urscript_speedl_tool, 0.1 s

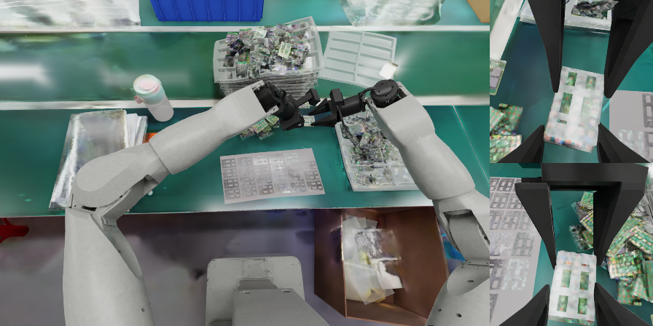R 253 581 387, -83 55 -5, -11 -7 99, 36. L 206 595 388, 66 74 14, 20 0 -98, 42. Camera 715, 2 94 35, 100 -2 0

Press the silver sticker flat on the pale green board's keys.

speedl(in_tool([0.003, -0.002, 0.006, 0.00, -0.02, -0.04]), a=5) # right
rq_move(169) # right
speedl(in_tool([0.000, 0.000, 0.000, 0.00, 0.00, 0.00]), a=5) # left
rq_move(170) # left
